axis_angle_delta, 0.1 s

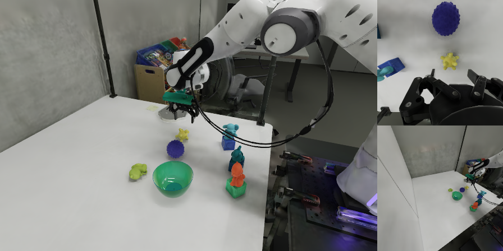R 677 -241 114, -2 1 -100, 100 -4 -2, 88. Camera 355 572 641, 29 -79 -53, -94 -35 0

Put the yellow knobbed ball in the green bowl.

position: 0.3 0.1 -0.2; rotation: -0.27 -0.48 0.83 1.8
